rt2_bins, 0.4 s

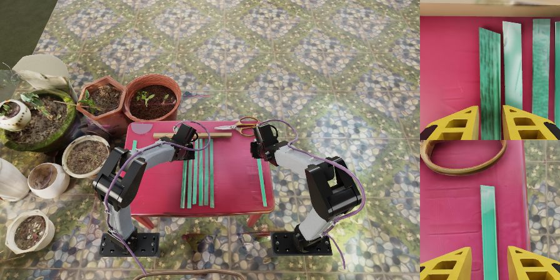R 369 -192 43, 50 1 -87, 1 -100 -1, 24. L 365 122 17, 38 -7 -92, -1 -100 7, 15. Camera -92 9 995, 47 1 -88, -1 -100 -1

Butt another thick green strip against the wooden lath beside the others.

0 127 128 128 127 128 128 187 127 128 127 128 129 128 255
